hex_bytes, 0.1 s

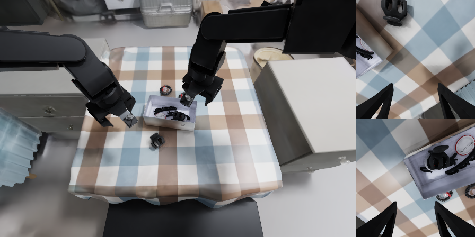R 72 424 316, 0 100 -2, -84 1 54, 55. L -178 425 248, 2 100 2, -68 3 -73, 65. Base. Camera 545, 0 87 49, 100 0 0

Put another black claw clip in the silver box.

7747717FF7FE7FE8716F68547DB83C8347F17FE551800800800
